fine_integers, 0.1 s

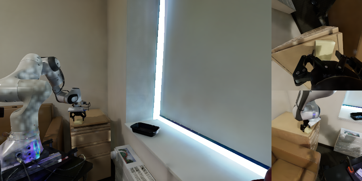R 612 324 15, 13 7 -99, -55 83 -1, 89. Camera -364 -818 519, 88 45 -13, 46 -89 2
61210,32446,1507,-8641,28642,483,8940

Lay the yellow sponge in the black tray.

62174,32892,731,-8460,28546,708,8913
